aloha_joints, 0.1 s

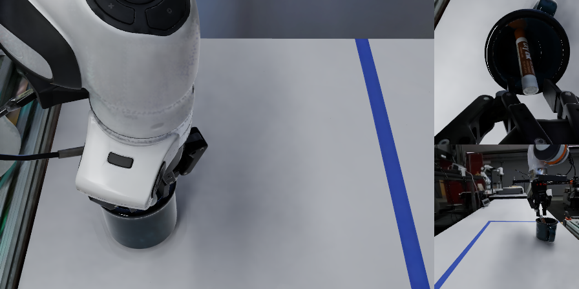R joints -17 -13 -11 -170 10 148 24, 255 -108 115, -10 18 -98, 87 50 0, 38. Camera 335 -481 662, 0 63 -77, 100 -1 0
[-0.293, -0.223, -0.188, -2.965, 0.177, 2.583, 0.420, 0.43]

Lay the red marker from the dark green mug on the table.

[-0.276, -0.184, -0.187, -2.953, 0.186, 2.600, 0.395, 0.43]
